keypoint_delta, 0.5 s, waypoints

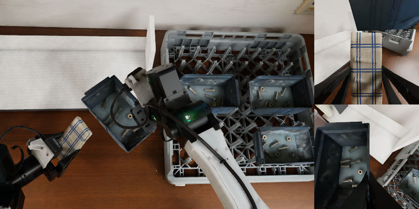R 27 723 246, -41 84 36, 75 8 66, 3. L -157 817 162, 70 35 63, 67 -1 -74, 61. Camera 953, 10 94 33, 99 -10 0

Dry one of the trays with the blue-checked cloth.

R499493498501498508494497502 L500500500489500512510500489
